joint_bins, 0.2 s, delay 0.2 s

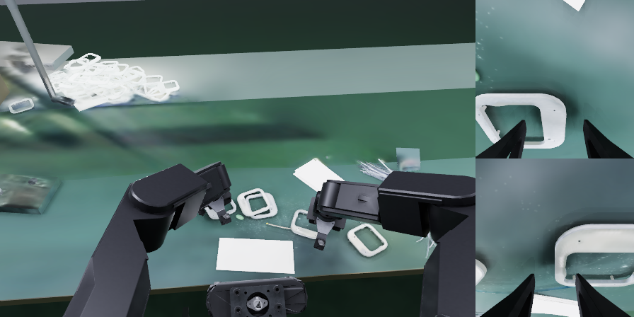R joints -74 33 107 -75 43 58 -10, 528 -267 25, 30 -15 -94, 43 90 -1, 40. L joints 74 4 -113 31 -44 -51 38, 605 68 24, 16 7 -98, -40 92 0, 57. Camera -46 25 858, 72 -5 -69, -7 -100 -1

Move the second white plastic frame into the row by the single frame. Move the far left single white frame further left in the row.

129 128 128 129 128 127 128 103 127 129 128 126 127 129 129 147
